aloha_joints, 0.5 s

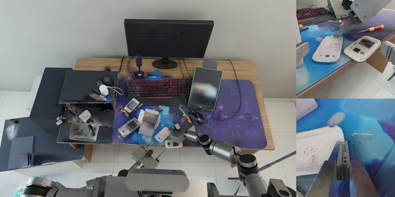R joints 139 -84 -16 40 -18 5 -75, 495 -98 18, 44 59 -68, 65 -73 -22, 2. L joints -80 -99 156 -72 -82 -28 88, 355 -12 77, 74 -62 -25, -64 -77 0, 78. Camera -44 12 1402, 48 3 -87, 4 -100 -1
[-1.399, -1.721, 2.730, -1.265, -1.437, -0.491, 1.540, 1.00, 2.424, -1.475, -0.288, 0.694, -0.321, 0.081, -1.302, 0.02]

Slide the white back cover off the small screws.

[-1.399, -1.721, 2.730, -1.265, -1.437, -0.491, 1.540, 1.00, 2.429, -1.522, -0.287, 0.591, -0.324, 0.230, -1.371, 0.00]
